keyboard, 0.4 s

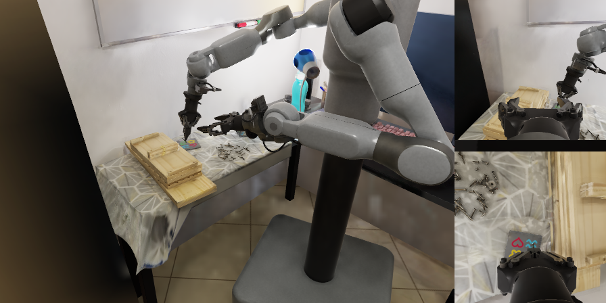R -170 645 1191, -21 96 -17, -81 -27 -52, 1. L -64 471 977, -76 29 58, 60 -3 80, 89. Camera 682, 0 51 86, 100 0 0

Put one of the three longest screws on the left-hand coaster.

R> f11 z9
